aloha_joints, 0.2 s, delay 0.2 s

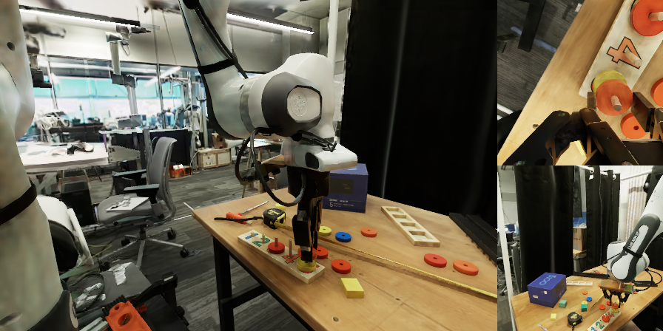R joints -9 5 2 -153 -5 158 64, 419 -49 50, 0 -1 -100, 92 39 0, 35. Camera 59 -299 308, 64 74 -21, 75 -66 -3
[-0.153, 0.082, 0.036, -2.664, -0.086, 2.752, 1.117, 0.43]

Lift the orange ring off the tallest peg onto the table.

[-0.147, -0.052, 0.039, -2.672, -0.047, 2.618, 1.086, 0.30]
